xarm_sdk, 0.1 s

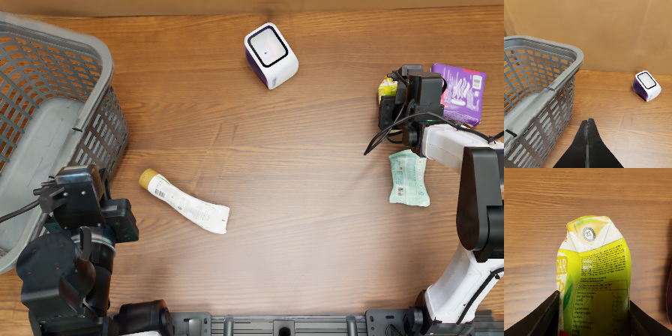R 476 -258 35, 66 0 -76, 0 -100 0, 45. L 209 270 343, 95 9 -31, 9 -100 0, 0. Camera 19 47 907, 34 2 -94, -1 -100 -3
right.set_servo_cartesian([475.8, -257.6, 35.3, 179.7, -40.9, 0.4])
right.set_gripper_position(374)
left.set_servo_cartesian([209.2, 269.8, 342.8, 180.0, -71.7, 5.3])
left.set_gripper_position(0)

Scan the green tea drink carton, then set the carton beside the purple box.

right.set_servo_cartesian([470.2, -257.3, 27.3, 179.8, -40.2, 0.9])
right.set_gripper_position(559)
left.set_servo_cartesian([209.2, 269.8, 343.0, 180.0, -71.8, 5.3])
